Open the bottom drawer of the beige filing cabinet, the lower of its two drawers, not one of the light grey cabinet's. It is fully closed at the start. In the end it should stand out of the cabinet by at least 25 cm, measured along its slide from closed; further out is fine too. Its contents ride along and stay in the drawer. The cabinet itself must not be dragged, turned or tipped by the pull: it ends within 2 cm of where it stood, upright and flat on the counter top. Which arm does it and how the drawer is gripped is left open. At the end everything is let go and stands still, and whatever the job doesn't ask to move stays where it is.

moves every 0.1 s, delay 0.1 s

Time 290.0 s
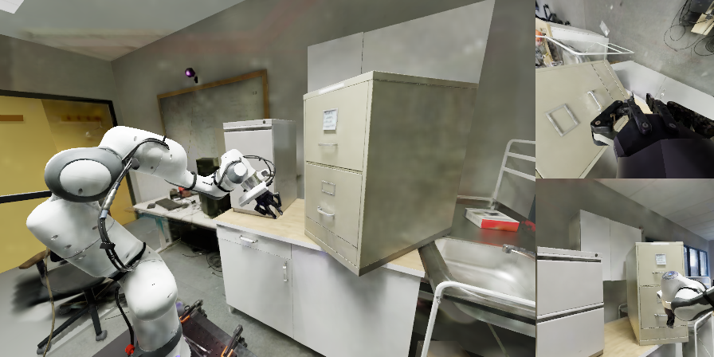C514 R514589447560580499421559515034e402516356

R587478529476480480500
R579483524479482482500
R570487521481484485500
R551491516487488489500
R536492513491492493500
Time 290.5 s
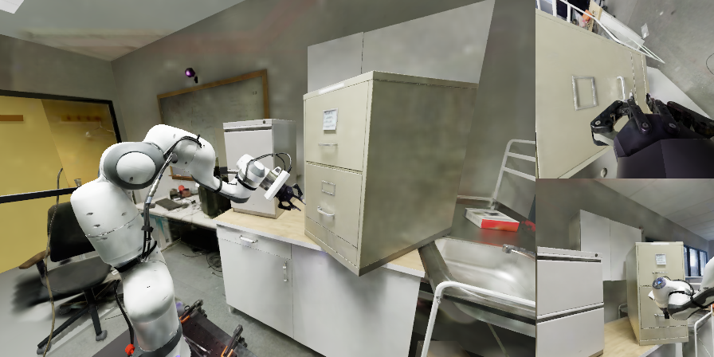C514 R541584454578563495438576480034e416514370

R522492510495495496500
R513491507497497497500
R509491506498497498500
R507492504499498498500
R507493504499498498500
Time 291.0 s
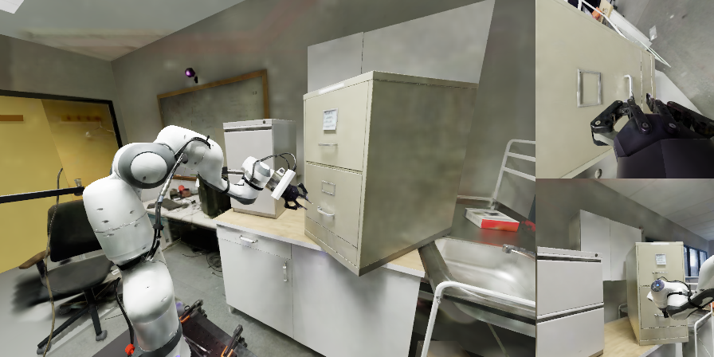C514 R546584456580560495441577474034e420515374

R507493503
R506495503
R505497502
R503499502
hold
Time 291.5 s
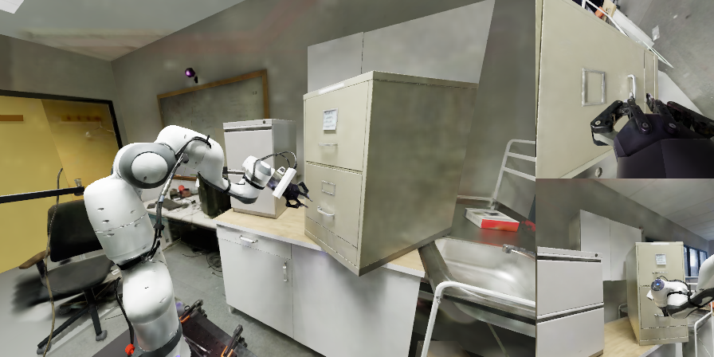C514 R548582457581558496443577472034e421515374

hold
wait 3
R506504498
R513508496
R523515495
R531521495
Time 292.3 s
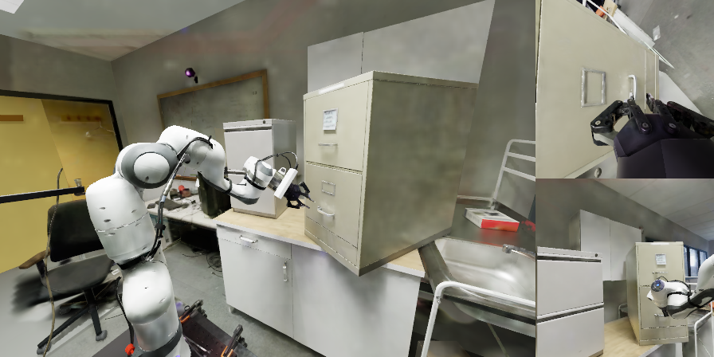C514 R550583456581558496443577471034e423515375

R535525497
R536526499
R532523501502502500500
R528519502502503500500
R520512503502502500500
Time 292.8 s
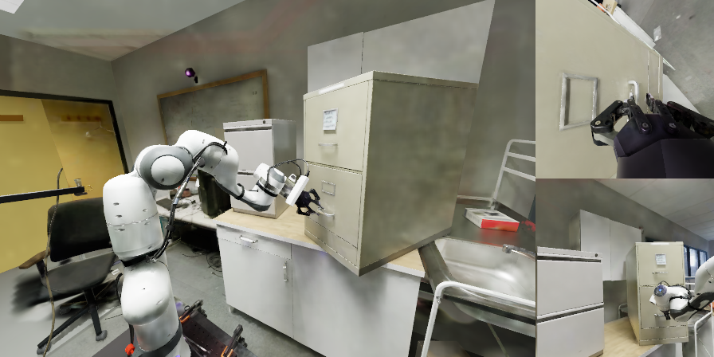C514 R561592454581559495443576470034e431517379

R513507503503502499500
R507502502503502499500
R504500501503502499500
R502499501
hold
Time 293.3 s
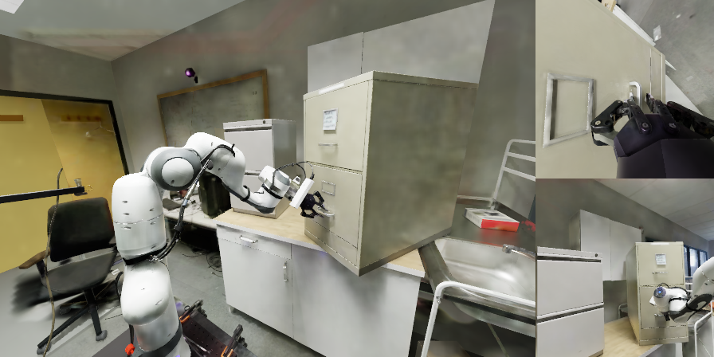C514 R565594455581559495442576470034e435519381

hold
hold
hold
hold
hold
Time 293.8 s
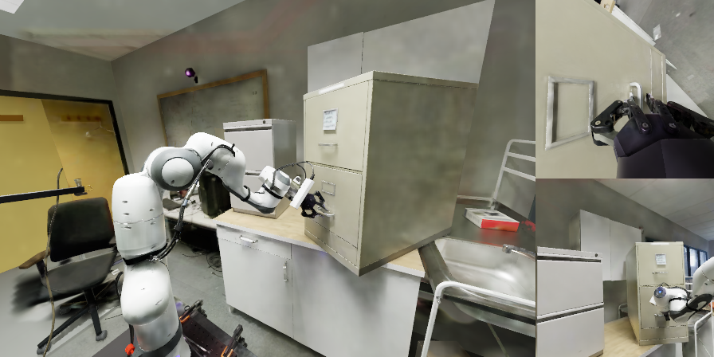C514 R566594455581559495442577473034e435519381

hold
hold
hold
hold
hold
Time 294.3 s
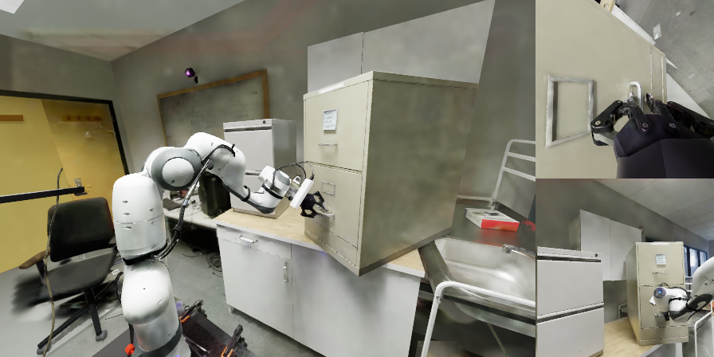C514 R565594455581559495442577473034e435519381

R500500499499500500466
R500500499499500500466
R500500499499500500470
R500500499499500500479
R501499500500500500488
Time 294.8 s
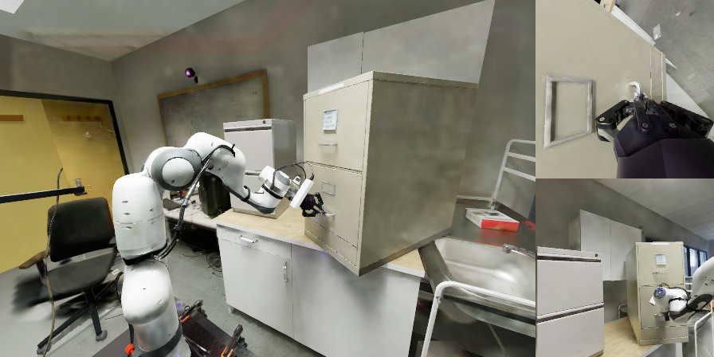C514 R565595455581559495442577473012e435519381

R501499500500500500488
R496499498500500500488
R492498496
R482499491
R471499486
R456499480
R441499473
R428499467
R419499463
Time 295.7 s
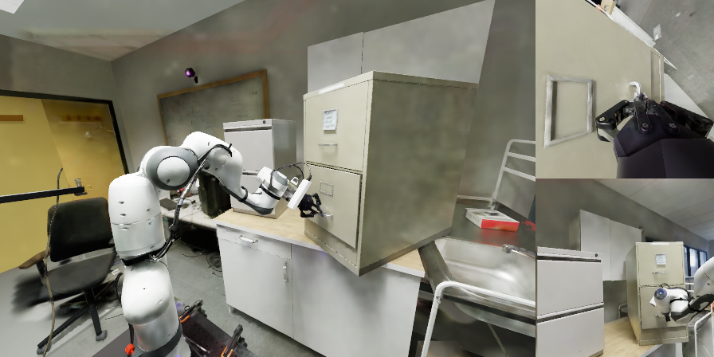C514 R560595453581558495443578473013e430517378

R414499460
R412499460
R412498460
R413498460
R414498460
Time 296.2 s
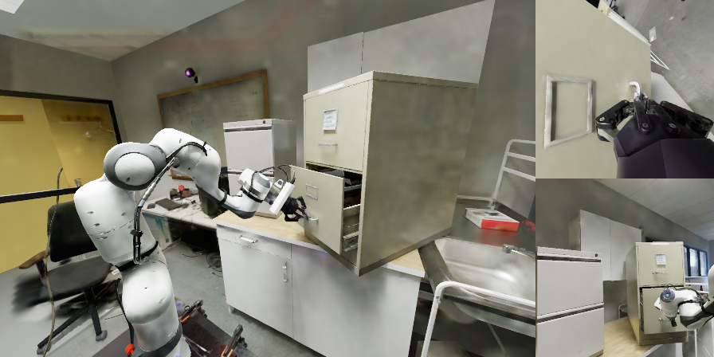C514 R540595444581558496443577472013e414515367

R415498461
R416498461
R416498461
R418498462
R421498463
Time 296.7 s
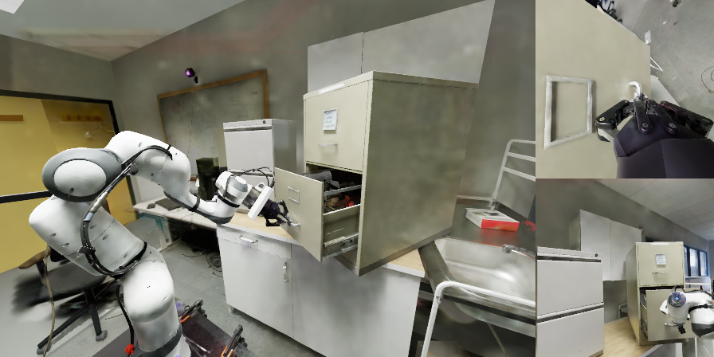C514 R521595435581559495442577473013e398516355

R429498467
R437498471
R451498477
R462498482
R473498487
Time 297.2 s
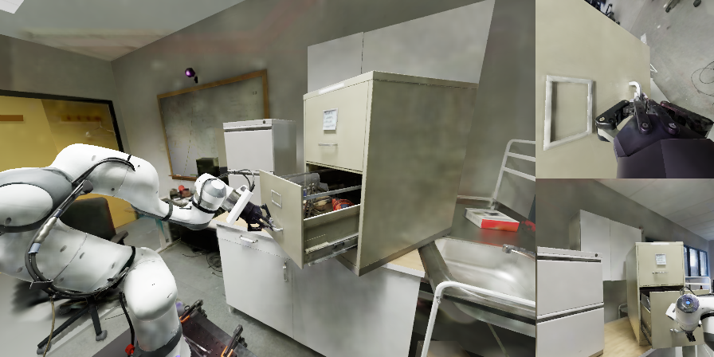C514 R504595427581559495442577473013e384523340

R480498490
R485498492
R486498493
R487498493
R487498493
R487498493
R487498493
R486497493499500500540
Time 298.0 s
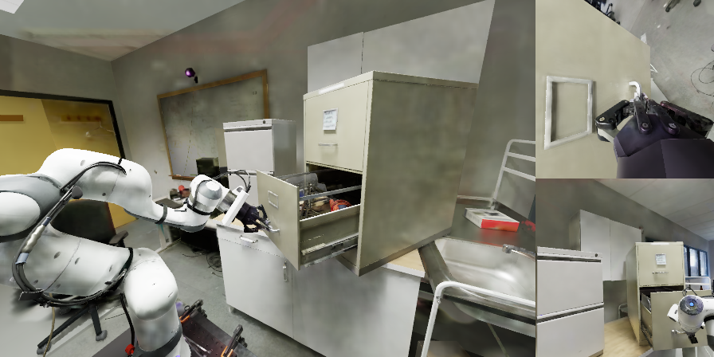C514 R501595426581559495443577473013e382526337

R486497493499500500540
R485495493499500500540
R485497491498501500540
R483494491498501500540
R481490492498501501540
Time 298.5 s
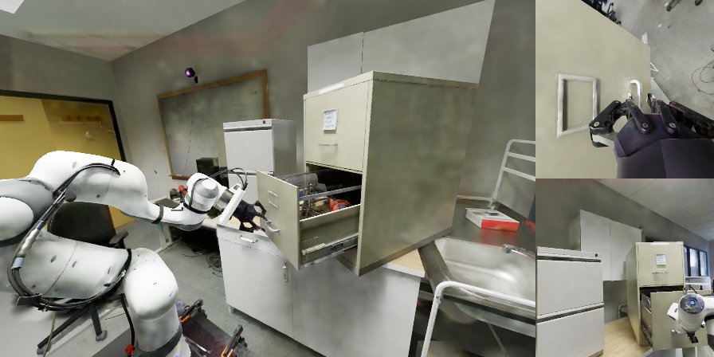C514 R499592427582558496444578473045e380528334

R478486493498500501539
R477482493498500501530
R479483493499500501521e496516477
R483485494499501501512e498513481
R488490495
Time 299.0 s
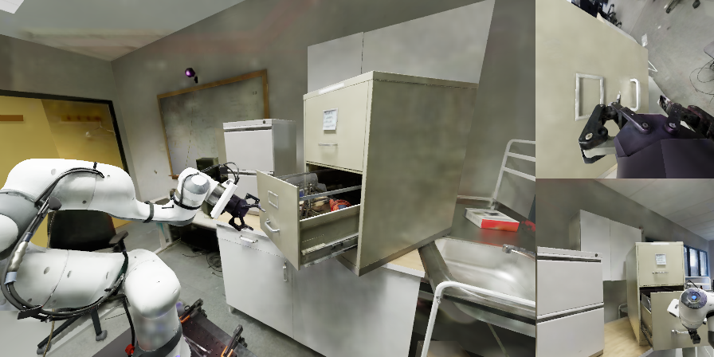C514 R491585426582557496444578473088e378533327

R492495495
R496499496
R497501496498501502500
R498502496498501502500
R498502496
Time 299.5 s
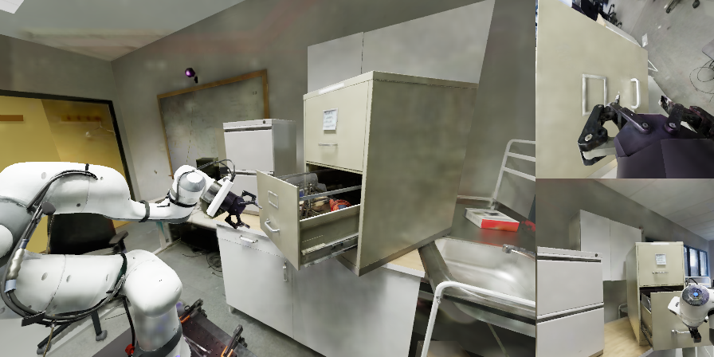C514 R490583426582557497444579474088e378534324

R498502496
R498501496
R499501497
R499500498
hold
hold
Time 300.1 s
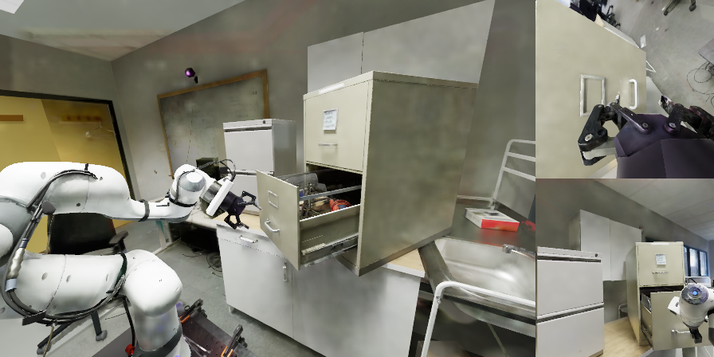C514 R489583425581559495442577473088e378534324

hold
hold
hold
hold
hold
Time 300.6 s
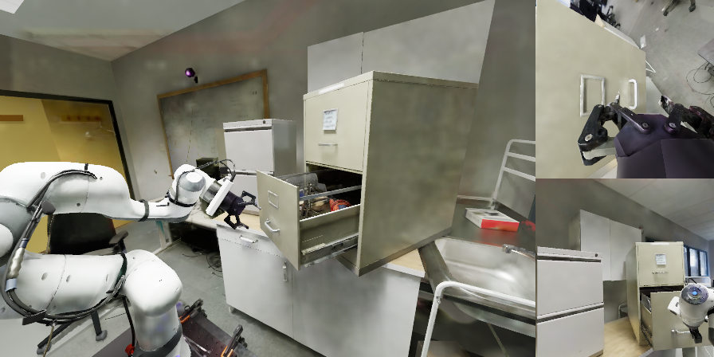C514 R489583425581559495442577473088e378534324

hold
hold
hold
hold
hold
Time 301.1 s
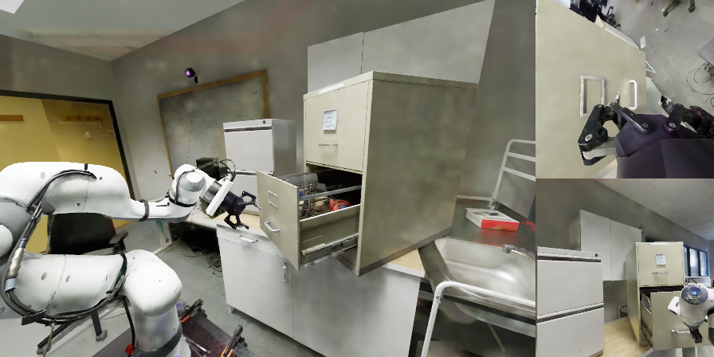C514 R489583425581558495442577473088e378534325

hold
hold
hold
hold
hold
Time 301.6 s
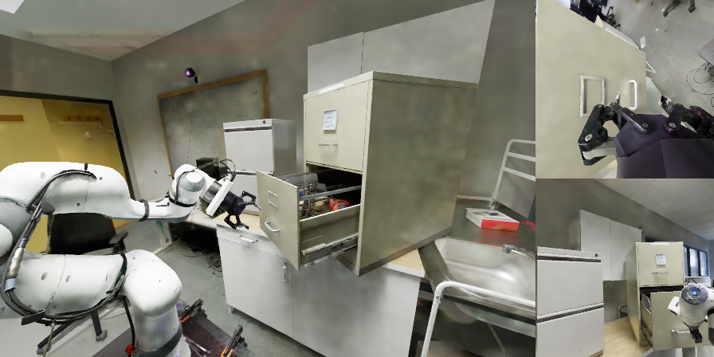C514 R489583425581558495442577473088e378534325

done
